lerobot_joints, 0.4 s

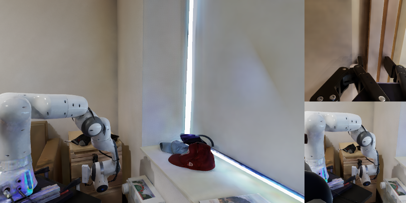R joints -19 94 17 -80 106 98 -90, 632 204 -81, 59 79 18, -10 -15 98, 46. Camera -380 -812 525, 88 45 -12, 46 -89 2
{"j1.pos": -19.2, "j2.pos": 93.5, "j3.pos": 17.3, "j4.pos": -79.9, "j5.pos": 105.9, "j6.pos": 97.7, "j7.pos": -90.0, "grip.pos": 52}

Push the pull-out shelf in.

{"j1.pos": -20.6, "j2.pos": 86.8, "j3.pos": 17.4, "j4.pos": -87.9, "j5.pos": 106.6, "j6.pos": 97.7, "j7.pos": -91.2, "grip.pos": 52}
